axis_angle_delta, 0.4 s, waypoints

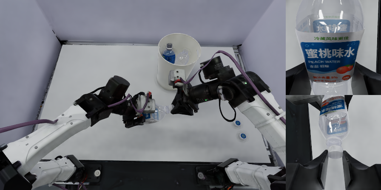R 211 -80 255, -1 79 -61, 99 -9 -14, 27. L 208 33 168, 6 -77 -64, -100 -5 -3, 54. Camera -27 29 799, 47 0 -88, 2 -100 1

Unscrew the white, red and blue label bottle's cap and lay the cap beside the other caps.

right position: -0.5 -0.6 0.7; rotation: 0.12 -0.11 0.99 1.8; gripper: 0.0
left position: -0.5 0.6 -0.4; rotation: 0.80 0.58 0.17 2.1; gripper: 1.5
